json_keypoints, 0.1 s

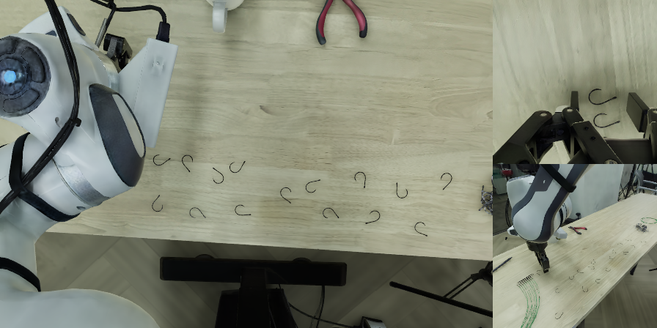R 658 201 18, 0 0 -100, -97 25 1, 53. Camera 645 -10 751, -15 2 -99, 1 -100 -2
{"arm": {"points": [658.5, 200.6, 137.7, 693.2, 192.2, 17.5, 622.8, 210.0, 17.8]}}

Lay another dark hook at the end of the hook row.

{"arm": {"points": [624.1, 191.0, 157.6, 659.1, 182.2, 37.2, 587.3, 200.5, 37.9]}}
